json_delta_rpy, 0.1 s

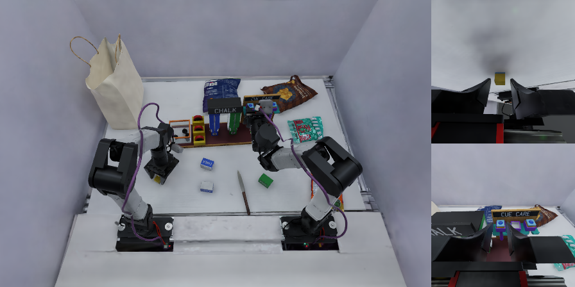R 416 -108 206, 99 4 11, 4 -100 -1, 32. L 195 279 22, -12 7 -99, -49 -87 0, 47. Camera -171 40 954, 49 0 -87, -1 -100 0

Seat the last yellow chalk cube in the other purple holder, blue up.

{"left": {"grip": 0.57}}
